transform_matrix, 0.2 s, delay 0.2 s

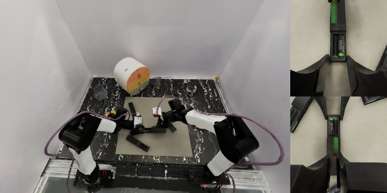R 277 -52 70, 2 80 -60, 100 -1 1, 9. L 271 45 22, 1 -91 -42, -100 -1 -1, 34. Camera -81 8 817, 62 2 -78, -1 -100 -3
right matrix: -0.002 1.000 0.017 0.277 0.599 -0.012 0.801 -0.052 0.801 0.012 -0.599 0.070; gripper: 0.009
left matrix: -0.002 -1.000 0.009 0.271 -0.415 -0.007 -0.910 0.045 0.910 -0.006 -0.415 0.022; gripper: 0.034

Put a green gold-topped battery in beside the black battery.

right matrix: -0.005 1.000 0.003 0.277 0.527 0.000 0.850 -0.025 0.850 0.006 -0.527 0.062; gripper: 0.000
left matrix: -0.002 -1.000 0.010 0.271 -0.415 -0.008 -0.910 0.045 0.910 -0.006 -0.415 0.022; gripper: 0.018
